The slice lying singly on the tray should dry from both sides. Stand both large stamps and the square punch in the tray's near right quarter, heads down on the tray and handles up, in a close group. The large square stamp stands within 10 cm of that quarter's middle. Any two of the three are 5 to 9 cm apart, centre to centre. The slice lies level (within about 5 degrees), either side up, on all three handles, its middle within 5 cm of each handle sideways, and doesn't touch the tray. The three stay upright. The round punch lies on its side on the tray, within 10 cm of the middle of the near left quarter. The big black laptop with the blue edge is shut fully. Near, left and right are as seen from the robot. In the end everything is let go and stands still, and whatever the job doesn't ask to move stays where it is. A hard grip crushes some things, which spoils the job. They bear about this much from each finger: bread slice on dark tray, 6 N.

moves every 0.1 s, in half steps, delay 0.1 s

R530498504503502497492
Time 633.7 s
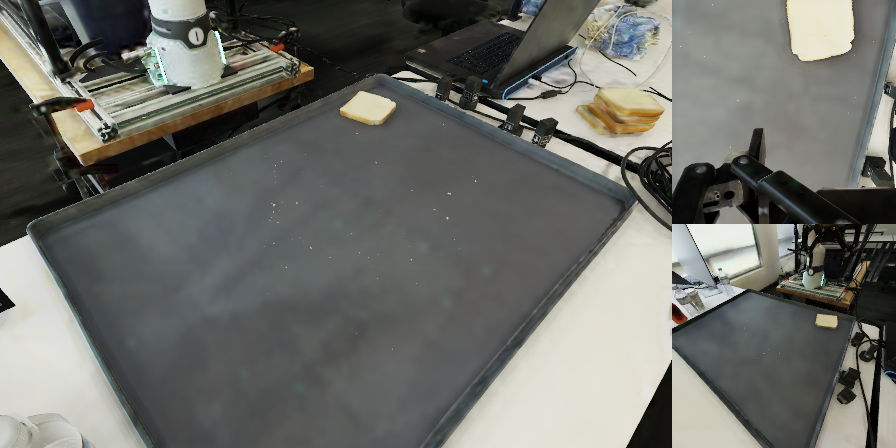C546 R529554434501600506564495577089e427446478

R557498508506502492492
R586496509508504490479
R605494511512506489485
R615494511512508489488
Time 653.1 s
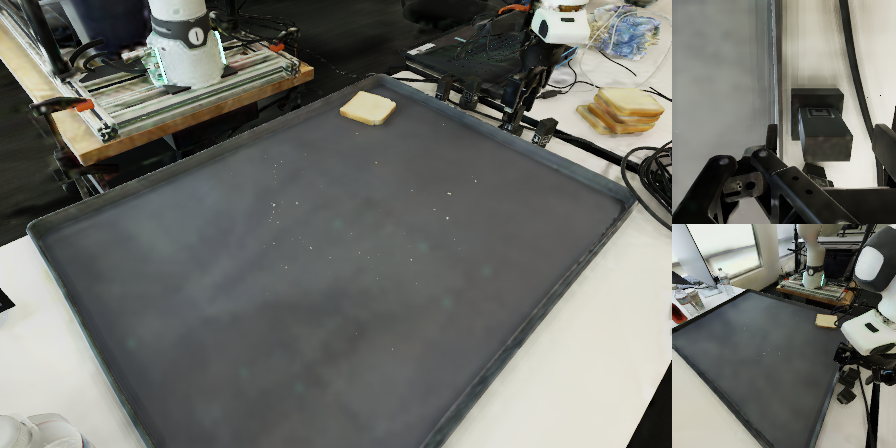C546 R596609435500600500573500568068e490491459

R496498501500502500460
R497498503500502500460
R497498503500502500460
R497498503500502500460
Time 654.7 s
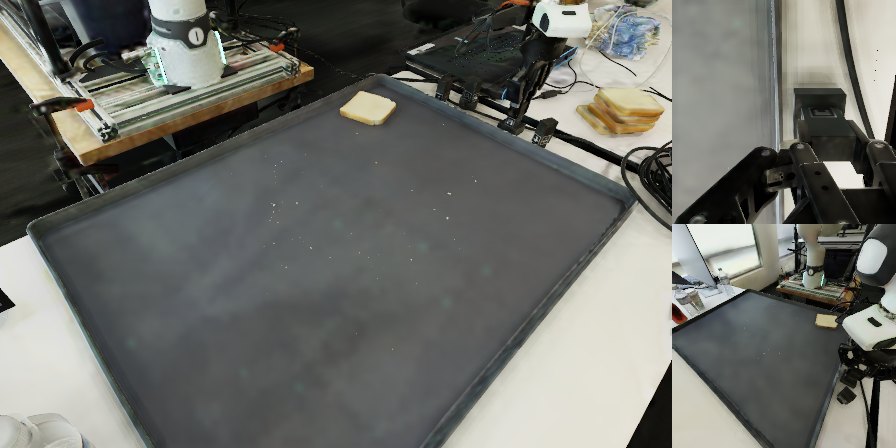C546 R596604435502600499574499567031e488487459

R466386493
R439398483503502503490
R414438472503502505490
R398472466503504505490
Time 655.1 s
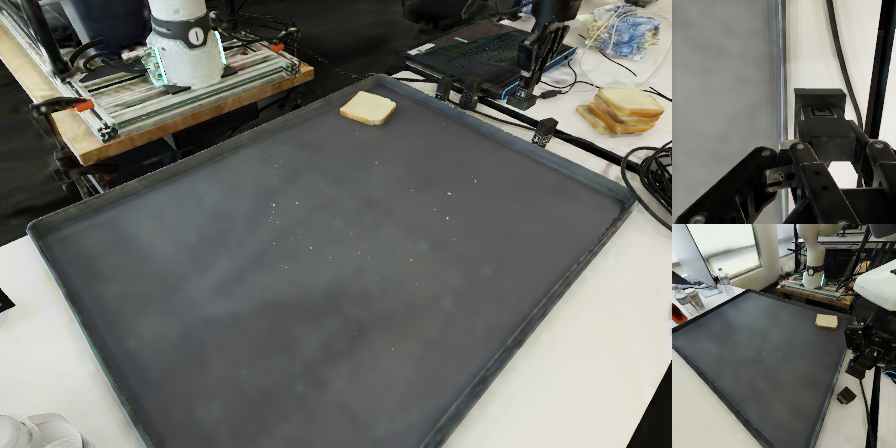C546 R592587432502600498575500566031e483479460

R392494465505502505490
R417502478
R423502478504498499490
R425498478
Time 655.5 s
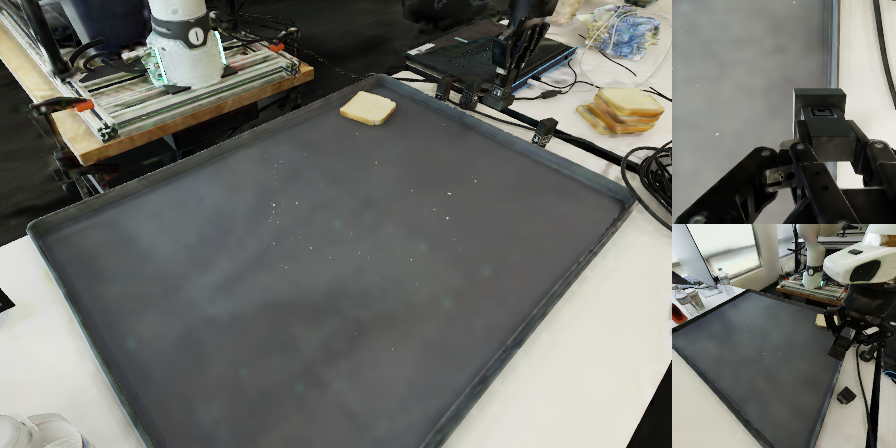C546 R578587426498600499577502564031e475470459

R418496472503498495490
R435494478
R433492476503498495490
R429492475
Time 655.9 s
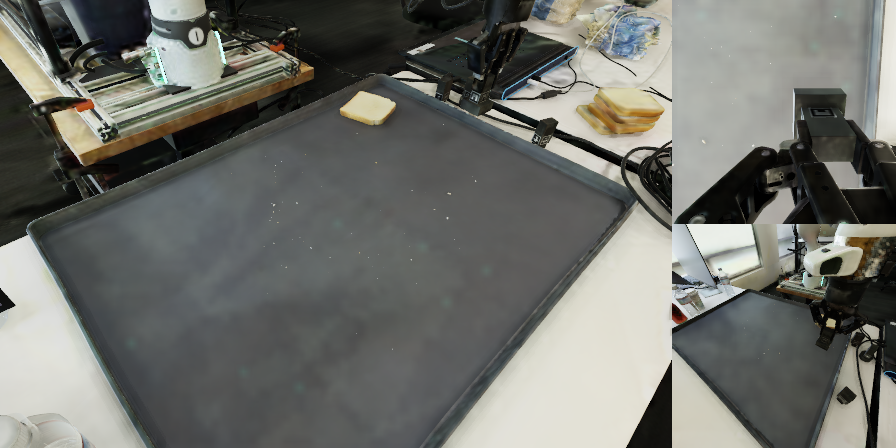C546 R567587422498600498578502562031e469465459

R422494471505498497490
R439494477505498495490
R439494475505500495490
R437494473503500495490
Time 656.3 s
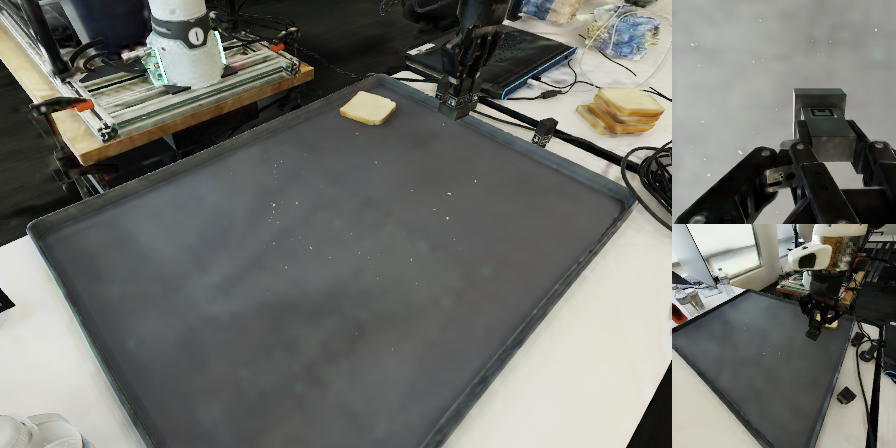C546 R556587417498600499579502561031e462461458

R427494469503498495490
R443492476503498495490
R441490474503498495490
R438490473503498493490
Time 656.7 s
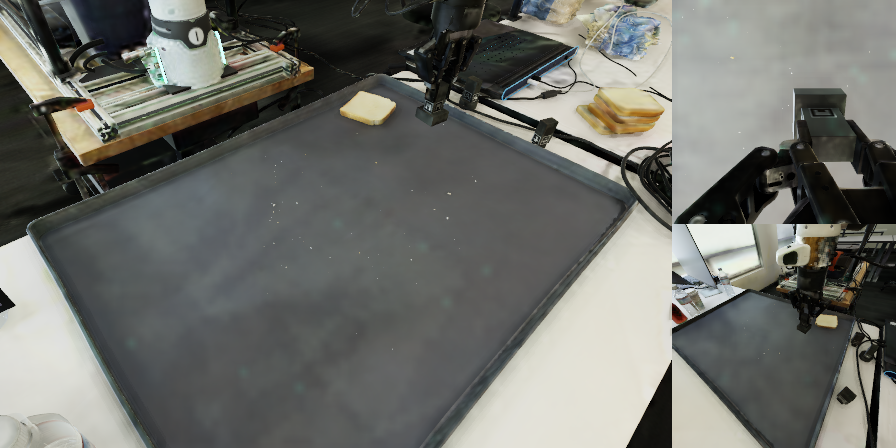C546 R544587412497600499580503559031e457457459

R431492466503498493490
R447492473503498493490
R442490470503498495490
R440490469503498495490
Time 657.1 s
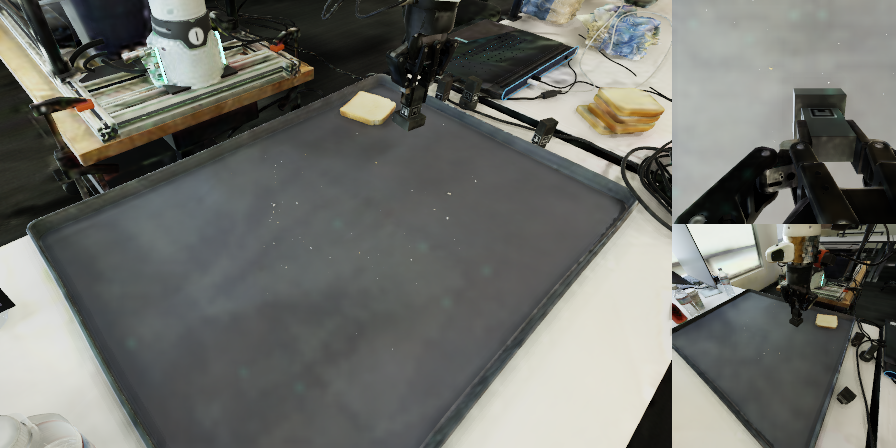C546 R533587408498600499581503558031e451454459

R432490464503500493490
R450490470503498493490
R446490469503498493490
R443490466501498494490
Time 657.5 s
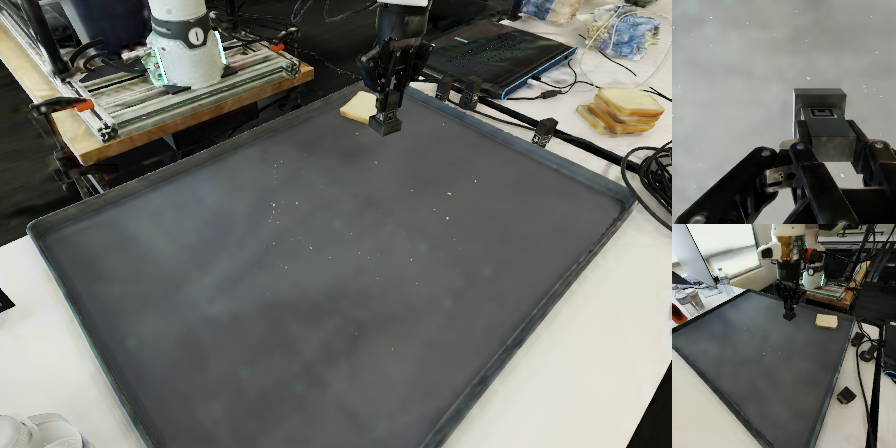C546 R522587404498600500582502557031e446452459

R433490460501500494490
R449490466501498494490
R447490465501498494490
R443490464501498494490
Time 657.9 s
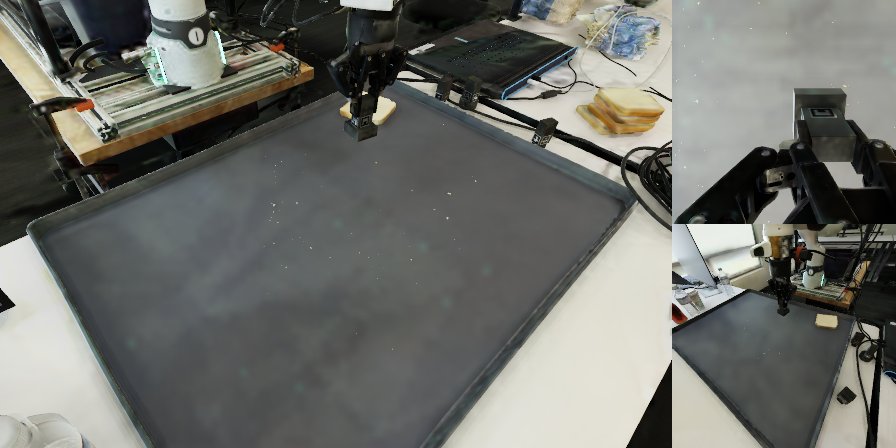C546 R512588399498600500584502555031e441451460

R433490458501500494490
R449490464501498494490
R448488461499498494490
R446488459499498494490
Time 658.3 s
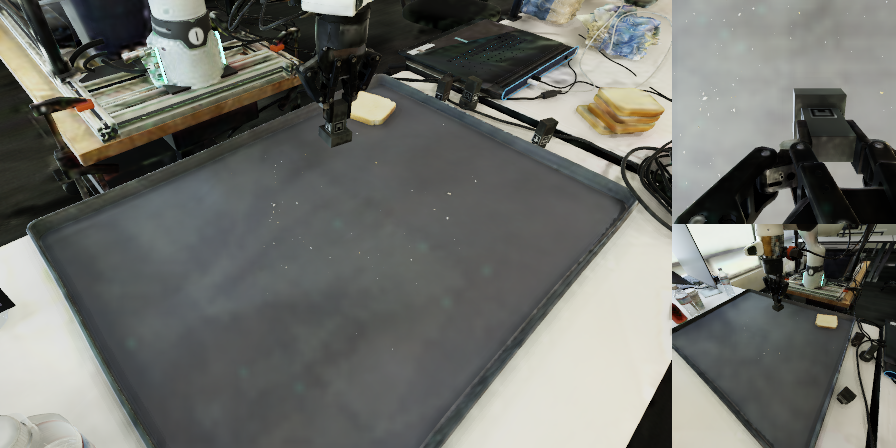C546 R501588395498600501585502553031e436449461

R434488455
R448488461
R445488457499498494490
R440488454
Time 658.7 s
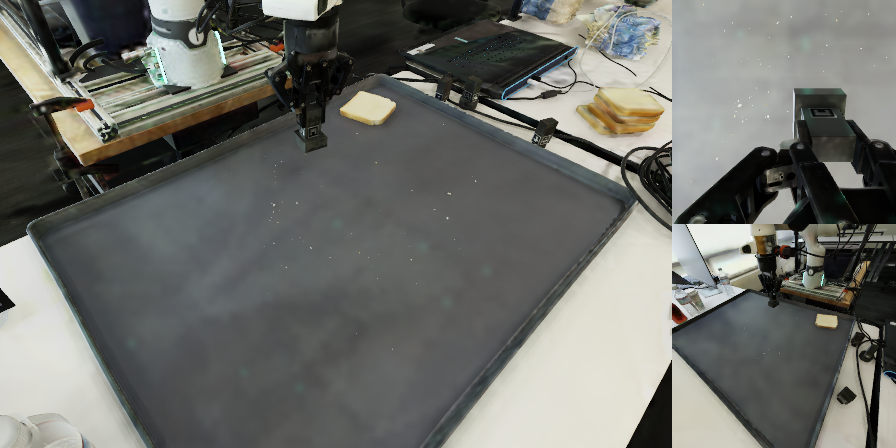C546 R490588391498600501585501552031e433449461

R431488448499500494490
R447488455
R445488455
R442488454497498497490
